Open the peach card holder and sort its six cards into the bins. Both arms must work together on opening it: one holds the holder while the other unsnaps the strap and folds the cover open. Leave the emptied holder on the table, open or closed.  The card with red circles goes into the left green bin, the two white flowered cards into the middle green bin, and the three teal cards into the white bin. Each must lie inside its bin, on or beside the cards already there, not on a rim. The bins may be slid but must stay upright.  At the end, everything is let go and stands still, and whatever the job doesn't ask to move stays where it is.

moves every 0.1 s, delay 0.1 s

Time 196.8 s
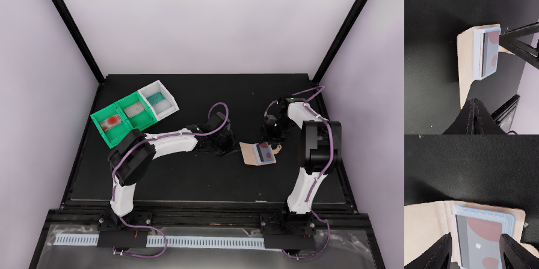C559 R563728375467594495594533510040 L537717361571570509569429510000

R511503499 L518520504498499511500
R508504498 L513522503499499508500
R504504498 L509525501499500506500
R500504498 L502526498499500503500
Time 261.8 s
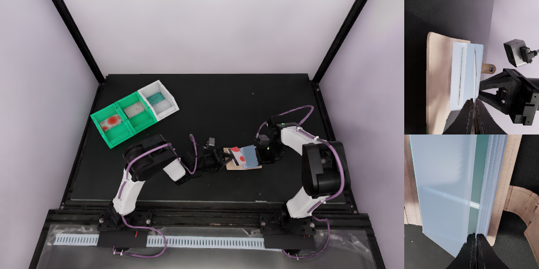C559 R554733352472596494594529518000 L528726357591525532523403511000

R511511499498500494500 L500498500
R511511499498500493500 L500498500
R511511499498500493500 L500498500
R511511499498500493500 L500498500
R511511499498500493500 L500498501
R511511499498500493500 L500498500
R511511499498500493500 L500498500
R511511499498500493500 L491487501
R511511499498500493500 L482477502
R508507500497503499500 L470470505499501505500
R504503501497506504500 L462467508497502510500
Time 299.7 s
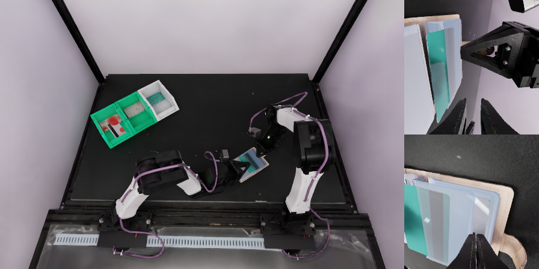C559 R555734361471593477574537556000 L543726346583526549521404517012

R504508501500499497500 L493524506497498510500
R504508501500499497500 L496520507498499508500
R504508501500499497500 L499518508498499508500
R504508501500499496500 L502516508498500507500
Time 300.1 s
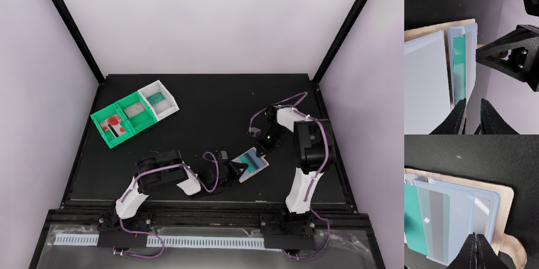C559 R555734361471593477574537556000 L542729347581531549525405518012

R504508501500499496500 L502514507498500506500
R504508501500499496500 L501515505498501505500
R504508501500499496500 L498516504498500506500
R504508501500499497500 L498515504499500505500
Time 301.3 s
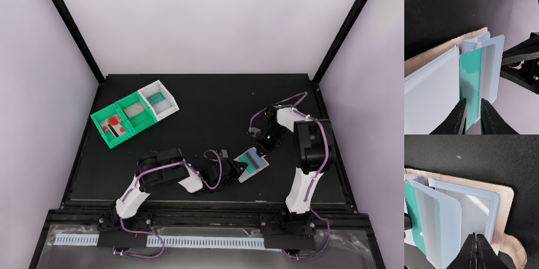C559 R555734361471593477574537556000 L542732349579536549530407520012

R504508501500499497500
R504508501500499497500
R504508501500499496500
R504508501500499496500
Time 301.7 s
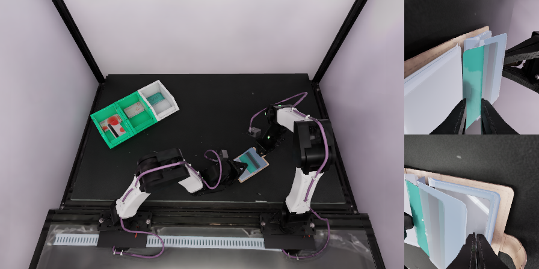C559 R555734361471593477574537556000 L542733349579537549530407520012

R505500503500505496500 L497497498497500506504
R506492505500510496500 L493495497492500513500
R506483505500510497500 L490494496492500513500
R506475505500509497500 L486495493492500512500
R499474502502507496500 L488499495495499507500
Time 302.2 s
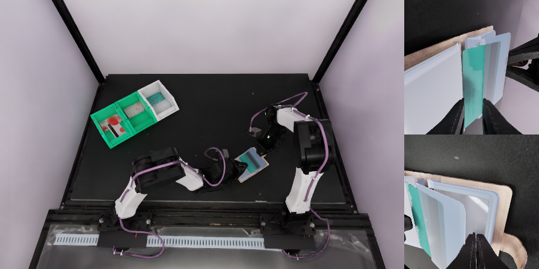C559 R555734361471593477577537552000 L541732348576546546540411524015

R494473498504505494500 L492502497496499504500
R491478497505504494500 L495500499497499501500
R491484497506503495500 L495500499497499501500
R494493497505503496500 L495499498497499501500
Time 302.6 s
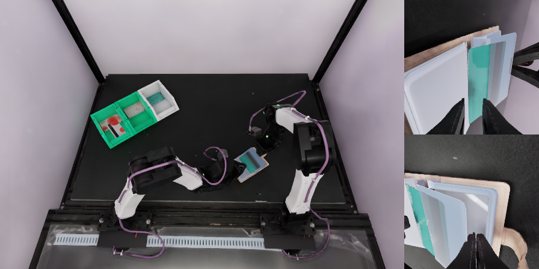C559 R554732361476595479580531551000 L540733348575548546542413525015

R498498499505503497500 L495499499498498501500
R498496501505503498500 L495499499498498501500
R498496502504502498500 L495499499498498501500
R497499501503502498500 L496499498
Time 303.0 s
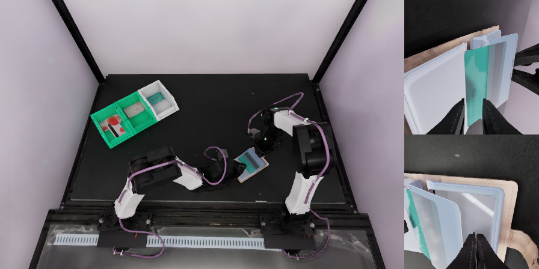C559 R554734360478596481581529550000 L540733348575549546542413525015

R497500500502501498500 L496500498
R497503500502501499500 L497500498
R497505500 L497500499
R497507500 L498500499
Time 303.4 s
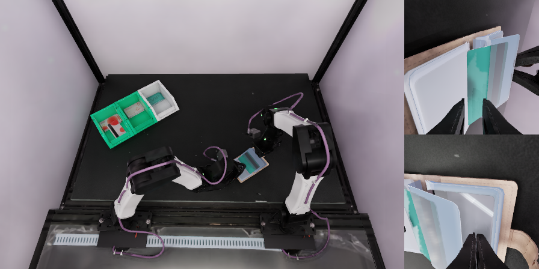C559 R554734360478596481582529550000 L539733347574550545542413527015

R497506500
R497506500
R497506500
R497506500
R497506500
R497506500
R497506500
R497506500
R497506500
R497506500
R497506500
R497506500
R497506500
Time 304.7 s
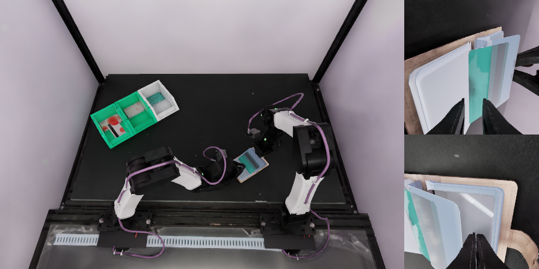C559 R554734360478596481582529550000 L539732347574550545542413527015

R500499502 L500498499504500494500
R504492505 L499496498507500488500
R505482506 L499496498507501489500
R505473507 L503496501505501492500
R501464506 L507497501504501495500
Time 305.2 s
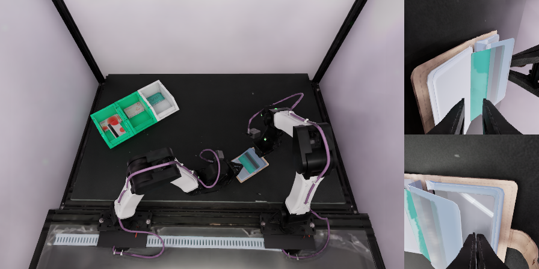C559 R554733360478596481582528550000 L536732347576543548535410525015

R498457504 L507498501503501497500
R490464495 L506499500503501497500
R484470489 L506501500502502498500
R484481489503501500500 L505501499
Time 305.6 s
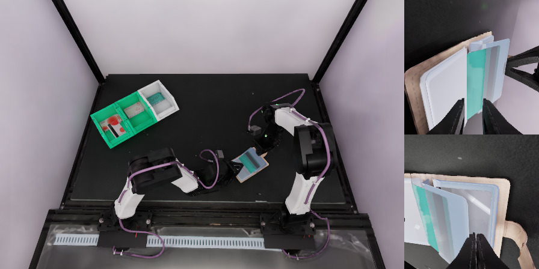C559 R553729361479596481581528551000 L537732348577541549533409523015

R487491490502502500500 L505499499
R495500493501503500500 L505496499
R498504499502503501500 L504497499
R499503503503503501500 L504498499
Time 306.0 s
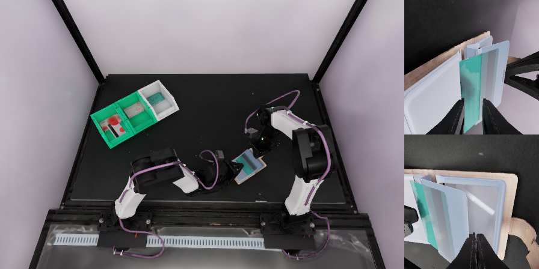C559 R551731358480596481581527551000 L537732348577540549533408522015

R500504504503502501500 L503498499
R500501504502502501500 L503498499
R501501504 L502498499
R501500503 L502499499
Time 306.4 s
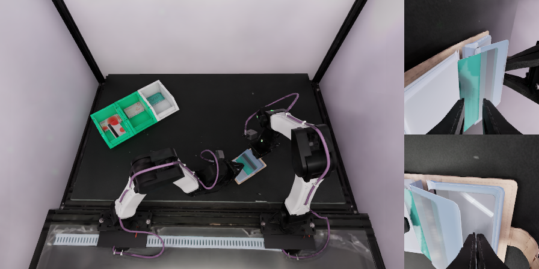C559 R551734359480596482581527552000 L538732348578539549533408522015

R501501502
R502503501
R502506501
R502507501
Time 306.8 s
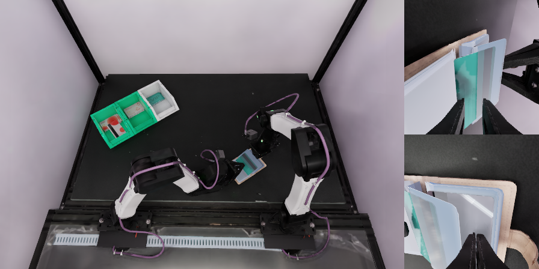C559 R551734359479596482581528551000 L538731348578539549533408522015

R502507501
R502507501
R502507501
R502507501
R502507501
R502507501
R502507501
R502507501
R502507501
R502507501
R502507501
R502507501
R502507501
R505500503 L496501498
R507494505 L493501496
R513490510 L490501494
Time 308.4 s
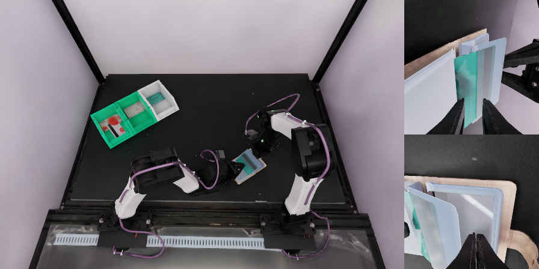C559 R551734359477596482581529551000 L538731348578539549533408521015

R518486515 L486501493500499501500
R518476517 L488499494
R515467515502499497500 L491496497
R507467508 L492496498
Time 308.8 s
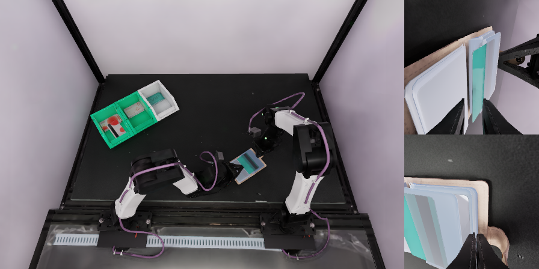C559 R556733363478596483582528549000 L537733346578540548533408521015

R497469500 L492496499
R492473492 L492496499
R489473491 L492496498
R487473492 L494497499
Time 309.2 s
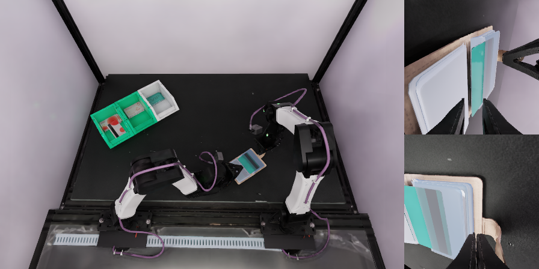C559 R555730362479596480581528551000 L536732346578540548534408522015

R488474493503502500500 L497497500
R490477492503503500500 L499498502
R490480491502503501500 L499498502
R491482490 L500498502
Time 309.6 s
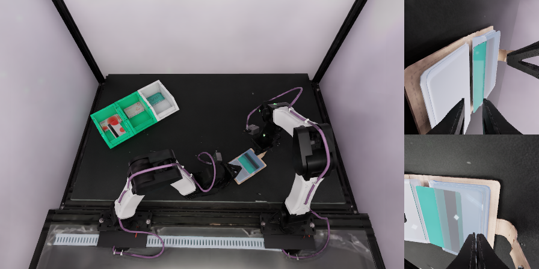C559 R552728361480596481581527552000 L535732345578540548534408522015

R490482491502502501500 L500498502
R491482493502502501500 L500498501
R492481495503502501500 L501498501
R494481498503502501500 L501498501
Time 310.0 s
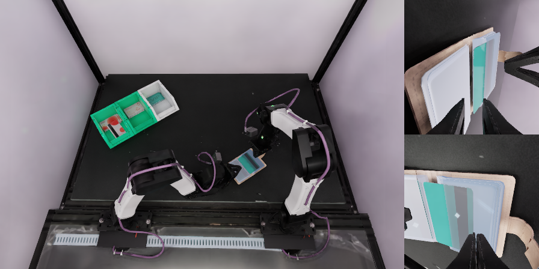C559 R551729359481596480581527552000 L535732345577540549534408522015

R496482498503503501500
R496482498503502502500
R496482498503502502500
R496484498503502502500
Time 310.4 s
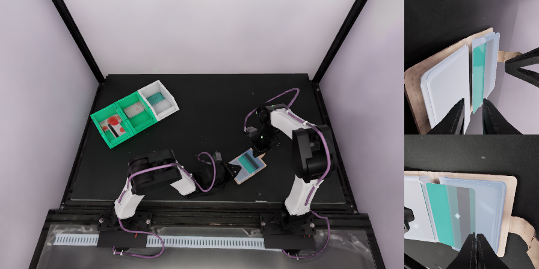C559 R550727359480596482582526552000 L535732345577540549534408522015

R497489497
R498495496
R499500497
R499501498
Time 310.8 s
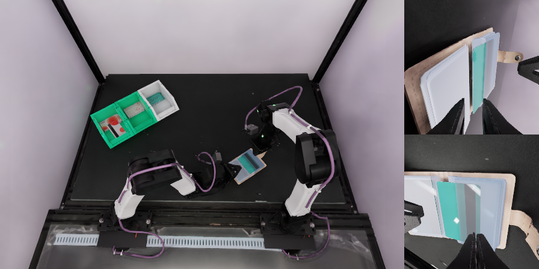C559 R550724359479597484582526551000 L535732345577540549534408522015

hold
hold
hold
hold
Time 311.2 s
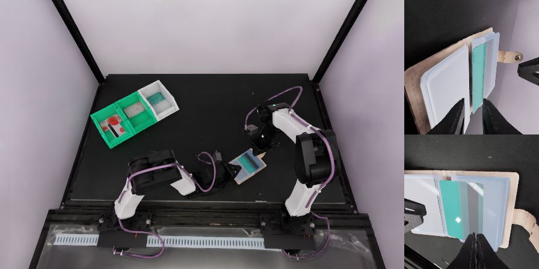C559 R550724358478596484582527551000 L535732345577540549534408522015

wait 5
R504508503499499501500
R508514505497500503500 L501499500499500500500
R511519507497499504500 L501499501
R512521509497499505500 L502500501499500502500
R508517509500498505500
R503514507501498504500 L501502500498500503500
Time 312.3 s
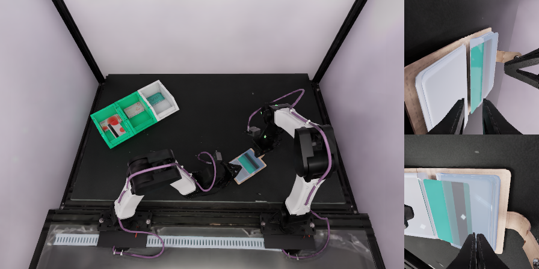C559 R553729359475594478582532548000 L535731346577540549534409522015

R500512506502498503500 L500503500498500503500
R500513504502498502500 L499503500498500503500
R500514504 L500503499498500503500
R501515504 L500503499498500503500
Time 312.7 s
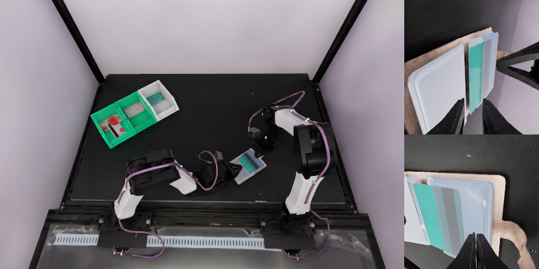C559 R553732359474594478581534548000 L536731346576543548536410523015

R501511504 L500503499498500503500
R501508504 L500502501498500503500
R498507502502497501500 L501501501498500502500
R494507501502496500500 L501500500498500502500
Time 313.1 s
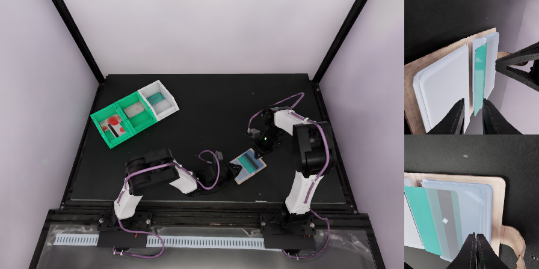C559 R553733359473594478581534548000 L536732346575546548538411525015

R492507499501495500500 L502500500
R490507499501494500500 L501501499498501502500
R490507499501494500500
R489507498501494500500
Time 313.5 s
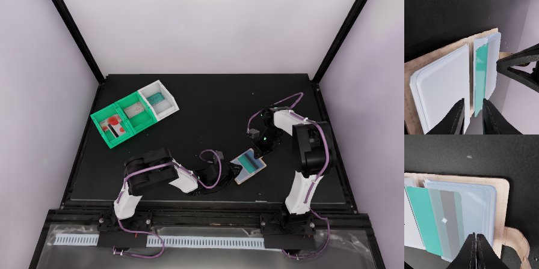C559 R552733359474594478580534550000 L536732346574548547540412526015

R489507498501494500500 L501499500499501501500
R490507499501494500500
R491507499501495500500 L501499501499500502500
R494507500501496500500 L501500502
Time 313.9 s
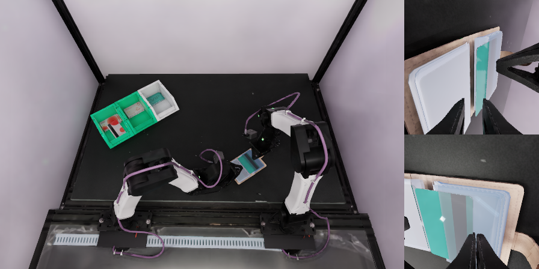C559 R550733358474594477578534552000 L536732345574549546541413527015

R495507501501496500500 L500501502
R496507501501497500500
R497507501501497500500 L498502501
R497507501
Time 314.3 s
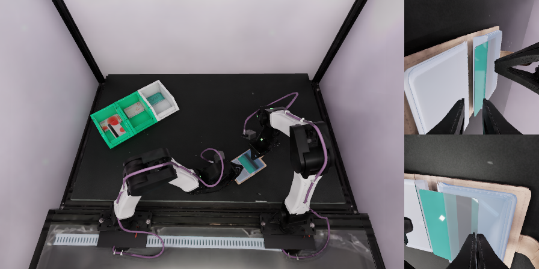C559 R549733358475594477578534553000 L536732346573550546542413527015

R498507502
R499506502
R499506502
R499506502
R499506502
R499506502
R499506502
R499506502
R499506502
R500507501 L502501502
R501508500 L504501503
R501508500 L506501505
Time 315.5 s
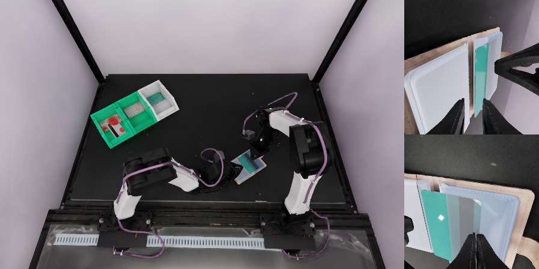C559 R549733358475594477577534554000 L536732346573550547542413527015

R501508500 L508502505
R501508500 L507505504
R501508500 L505510503
R501508500 L503515501
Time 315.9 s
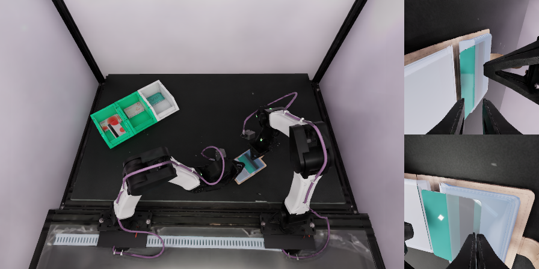C559 R549733358475594477577534554000 L538729348574548547540412527015

R501508500 L503518501499500503500
R501508500 L502519501498500503500
R501508500 L501517500499500503500
R501508500 L501514500
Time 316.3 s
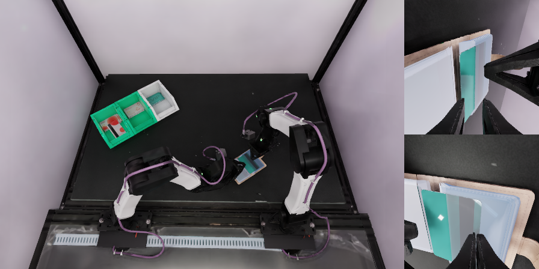C559 R549733358475594477577534554000 L539730348574548547540412527015

R501508500 L501513500
R501508500 L501513500
R501508500 L501513500
R501508500 L501512500
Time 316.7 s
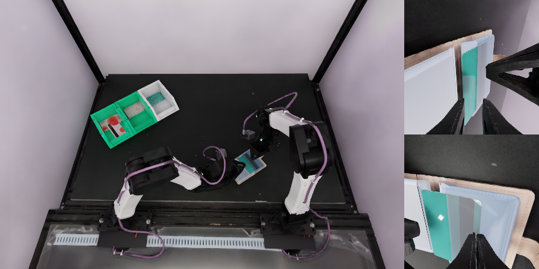C559 R549733358475594477577534554000 L539732348573549547541413527015

R501508500 L500507499
R501508500 L500503500
R501508500 L499503499
R501508500 L499503499
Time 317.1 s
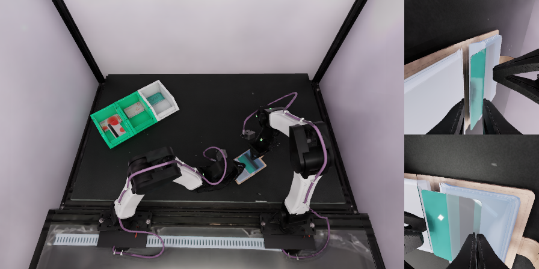C559 R549733358475594477577534554000 L539733348573550547541413527015

R501508500 L499503499
R501508500 L499502499
R501508500 L499503499
R501508500 L499502499
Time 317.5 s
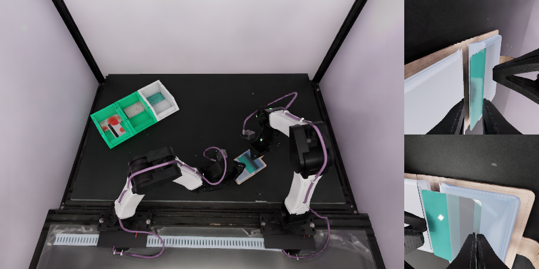C559 R549733358475594477577534554000 L539733348573549547541413527015

R501508500 L499502499
R501508500 L499502499
R501508500 L499502499
R501508500 L500503500
R501508500 L501505500
R501508500 L503505501
R501508500 L504505502
R501508500 L504505503
R501508500 L503504503
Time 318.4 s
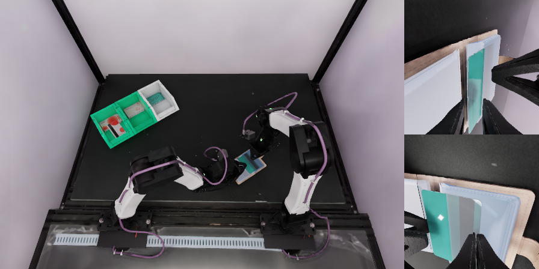C559 R549733358475594477577534554000 L541733349574548547540413527015

R501508500 L503502503
R501508500 L503500503
R501508500 L503499504
R501508500 L503497504
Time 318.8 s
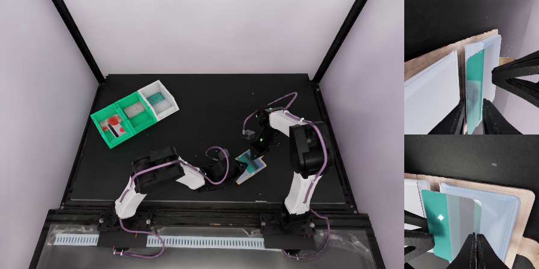C559 R549733358475594477577534554000 L542734349573549547541413527015

R501508500 L502497504
R501508500 L502497503
R501508500 L501497503
R501508500 L501497503
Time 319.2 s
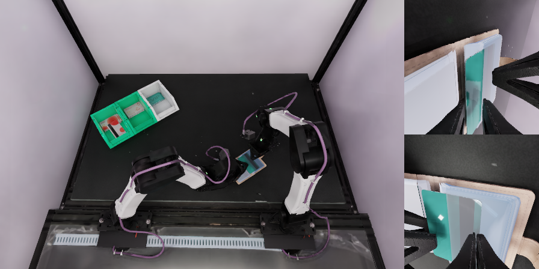C559 R549733358475594477577534554000 L542734349573550547542413528015

R501508500 L501496503
R501508500 L501496503
R501508500 L501496503
R501508500 L501497502
R501508500 L501497502
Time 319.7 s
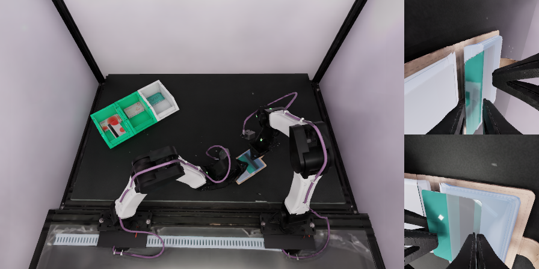C559 R549733358475594477577534554000 L542734350572551547542414528015

R501508500 L501496501
R501508500 L501496501
R501508500 L501497500
R501508500 L501497500
R501508500 L501497500
R501508500 L501497500
R501508500 L501497500
R501508500 L501497500
R501508500 L501497500
R502510500501500500504 L501496500500500498494
R503511501 L501495500501500498494
R503511501 L501494500502501497492
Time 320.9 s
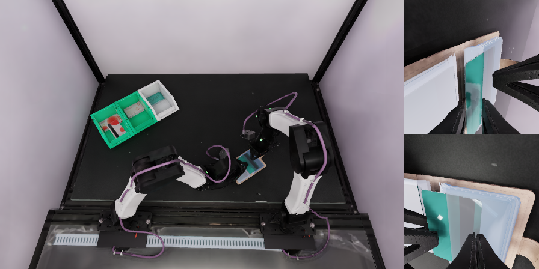C559 R549733358475594477577534554000 L542734350572552546543414528010

R503511501 L502492501502500495494
R503511501 L503490501503500494495
R503511501 L503489501504500493495
R503511501 L501488500505500491495
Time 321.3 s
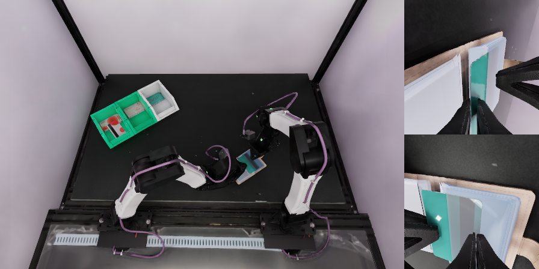C559 R549733358474594477576535554000 L542735350572552546543414528005

R503511501 L499488499507501489500
R503511501 L497487498507501488504
R504511502 L495488498508501488500
R506512503501500497500 L493489497508500489500
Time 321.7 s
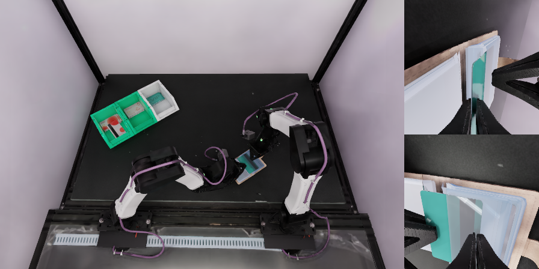C559 R548733357471593476576537554000 L540734349576545547538411525003

R507512504502499496500 L492489497508500489500
R508512505502499495500 L489489496508500489500
R510512506503499494500 L487489495507499490500
R512512507503500494500 L485488494507499490504
